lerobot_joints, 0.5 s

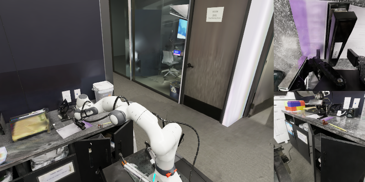R joints 21 66 0 -50 -5 142 10, 841 321 49, 41 10 -90, -24 97 0, 61. Camera -542 554 923, 77 -49 -40, -54 -84 0
{"j1.pos": 21.5, "j2.pos": 65.9, "j3.pos": -0.3, "j4.pos": -50.1, "j5.pos": -5.2, "j6.pos": 141.8, "j7.pos": 10.1, "grip.pos": 72}

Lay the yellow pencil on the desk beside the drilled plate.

{"j1.pos": 21.5, "j2.pos": 58.3, "j3.pos": 0.0, "j4.pos": -54.7, "j5.pos": -5.1, "j6.pos": 138.7, "j7.pos": 9.9, "grip.pos": 72}
